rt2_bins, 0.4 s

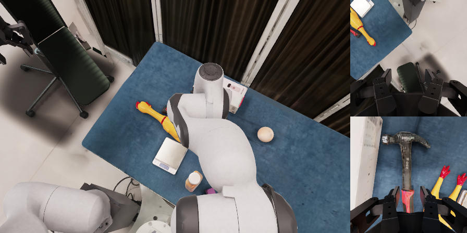R 537 97 83, 0 -2 -100, -94 -34 1, 36. L 253 522 510, 0 0 -100, -79 61 0, 58. Camera 161 -19 1092, 28 18 -94, 55 -84 0

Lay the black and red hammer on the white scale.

0 130 129 127 131 128 129 147 128 128 128 128 128 128 82
